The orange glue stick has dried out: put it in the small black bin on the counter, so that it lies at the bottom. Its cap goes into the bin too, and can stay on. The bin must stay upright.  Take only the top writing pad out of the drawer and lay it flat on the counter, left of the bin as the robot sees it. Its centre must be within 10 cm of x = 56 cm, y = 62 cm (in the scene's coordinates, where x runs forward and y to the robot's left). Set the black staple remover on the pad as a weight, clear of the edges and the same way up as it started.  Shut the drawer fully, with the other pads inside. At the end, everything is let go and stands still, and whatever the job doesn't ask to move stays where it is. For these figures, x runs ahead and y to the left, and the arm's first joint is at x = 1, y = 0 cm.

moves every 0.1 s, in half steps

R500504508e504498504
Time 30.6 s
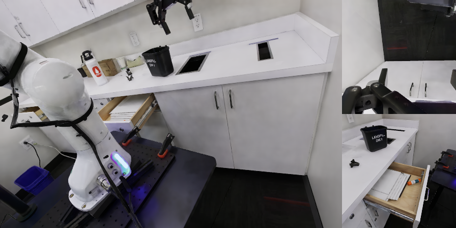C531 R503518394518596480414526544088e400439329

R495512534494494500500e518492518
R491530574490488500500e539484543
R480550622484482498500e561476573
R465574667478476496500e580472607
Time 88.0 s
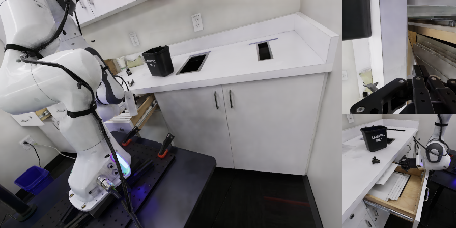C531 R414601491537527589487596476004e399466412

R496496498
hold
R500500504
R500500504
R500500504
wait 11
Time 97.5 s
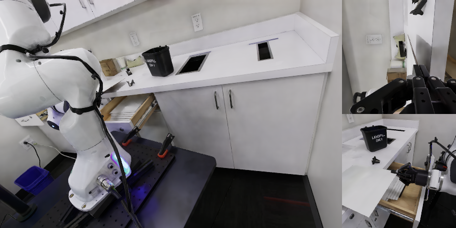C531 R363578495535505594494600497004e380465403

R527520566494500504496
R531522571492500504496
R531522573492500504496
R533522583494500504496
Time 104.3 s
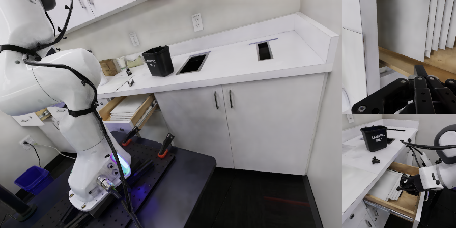C531 R347594484529566569476575439000e391458401

R488482408502504502500
R493480424
R493480422504504502500
R493480418502504502500
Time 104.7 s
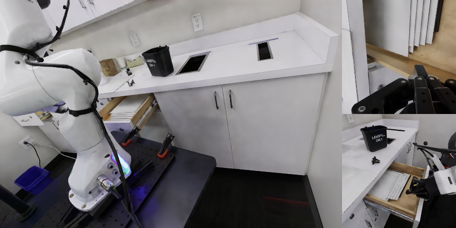C531 R343595473528568568475573437000e389456398

R490482410
R495480426504504500500
R495482424504504502500
R493482422504506502500
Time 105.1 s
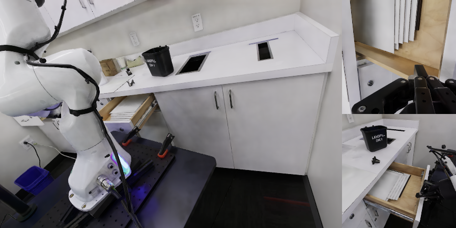C531 R339595463528570566475572435000e387454395

R489484412502506502500
R495482430504504502500
R497502438506504502500
R501522442508504500500
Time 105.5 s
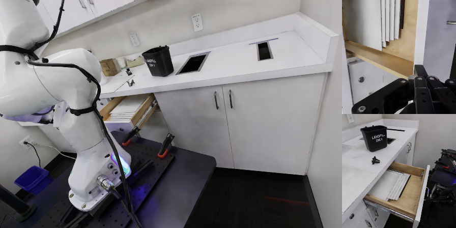C531 R335597451527572564474570433000e385454392

R501538442506506500500
R503560464508504500500
R508578492510504500500
R512584516512504500500
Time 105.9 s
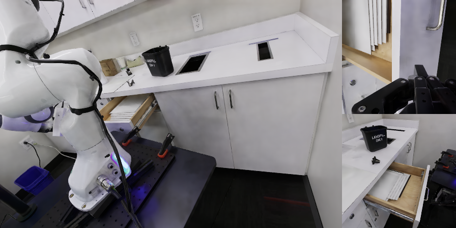C531 R335604444529571565474571434000e381458395

R515572542512502500500
R517556556512502500500
R513532556512500500500
R511514552510500502500
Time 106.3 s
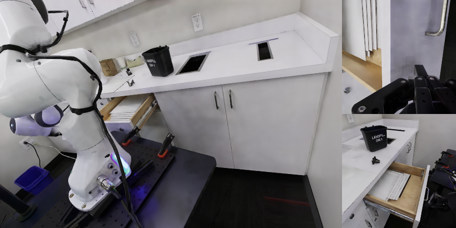C531 R338613450530569565474572436000e378465401

R509504546510500502500
R509498542508500502500
R519500562510498502500
R531502589512498502500
